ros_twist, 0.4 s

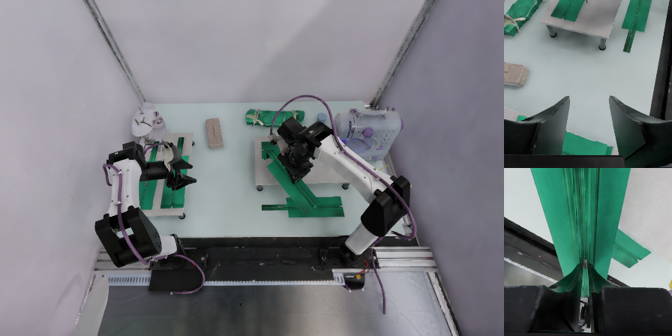R 230 -111 187, 14 17 -98, 58 -81 -6, 8. L 248 246 210, 33 -87 -37, -94 -34 -2, 54. Camera -183 19 958, 51 2 -86, 0 -100 -2

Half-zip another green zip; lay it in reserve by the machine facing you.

right_twist: {linear: {x: 0.016, y: 0.003, z: 0.007}, angular: {x: -0.04, y: 0.09, z: -0.68}}
right_gripper: {position: 0.001}
left_twist: {linear: {x: -0.001, y: 0.001, z: -0.001}, angular: {x: 0.01, y: -0.01, z: 0.01}}
left_gripper: {position: 0.054}
